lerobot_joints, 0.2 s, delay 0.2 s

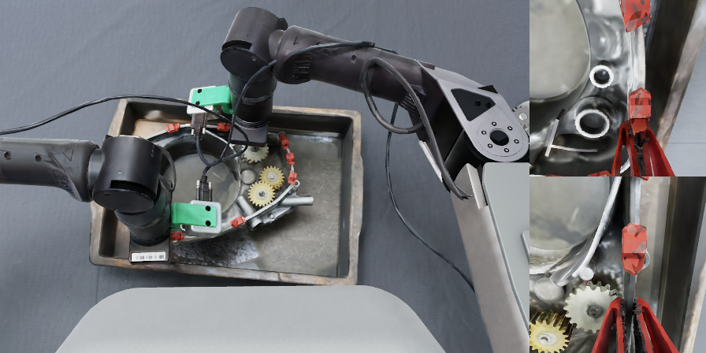R joints 30 178 -109 -10 -87 -12, 493 -17 105, -3 0 -100, 99 -13 -3, 5. L joints -26 152 -57 15 90 -6, 331 123 108, -5 -1 -100, -100 0 5, 6. Camera 147 7 885, 33 -5 -94, -3 -100 4
{"right_j1.pos": 30.1, "right_j2.pos": 177.5, "right_j3.pos": -108.9, "right_j4.pos": -9.9, "right_j5.pos": -86.8, "right_j6.pos": -12.4, "right_grip.pos": 5, "left_j1.pos": -25.6, "left_j2.pos": 152.0, "left_j3.pos": -57.0, "left_j4.pos": 14.5, "left_j5.pos": 90.3, "left_j6.pos": -5.5, "left_grip.pos": 6}

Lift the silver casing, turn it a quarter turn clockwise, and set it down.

{"right_j1.pos": 35.2, "right_j2.pos": 175.4, "right_j3.pos": -104.8, "right_j4.pos": -6.5, "right_j5.pos": -88.8, "right_j6.pos": -6.7, "right_grip.pos": 0, "left_j1.pos": -32.1, "left_j2.pos": 151.5, "left_j3.pos": -55.6, "left_j4.pos": 10.6, "left_j5.pos": 90.1, "left_j6.pos": -2.1, "left_grip.pos": 0}
